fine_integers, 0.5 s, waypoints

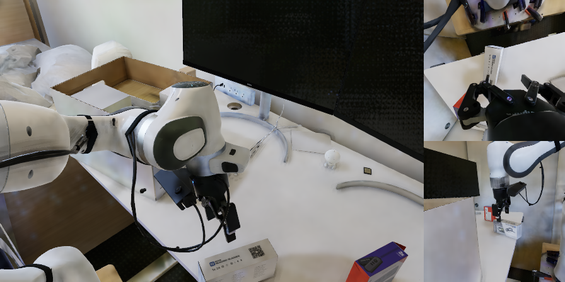R 327 26 124, 2 -25 -97, 14 96 -24, 88. Camera 18 -353 734, 48 64 -59, 80 -60 0
32663,2599,12411,2094,30690,-3831,8800

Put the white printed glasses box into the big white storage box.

32055,-3214,13474,4324,30094,-182,8800
